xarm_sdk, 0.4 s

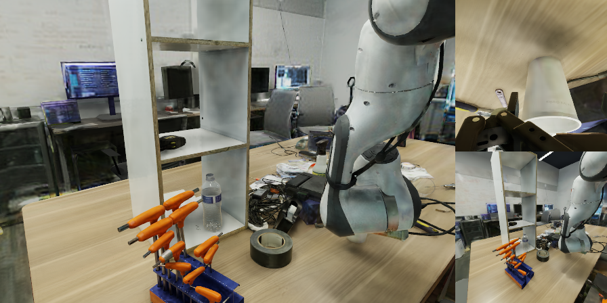R 448 -294 106, 30 -51 -80, 86 51 0, 88. Camera 90 445 543, 78 -56 -29, -59 -81 0
arm.set_servo_cartesian([448.2, -294.4, 105.9, -179.8, 36.4, 120.6])
arm.set_gripper_position(847)

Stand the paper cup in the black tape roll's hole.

arm.set_servo_cartesian([446.6, -299.3, 108.6, -179.8, 37.3, 120.6])
arm.set_gripper_position(850)
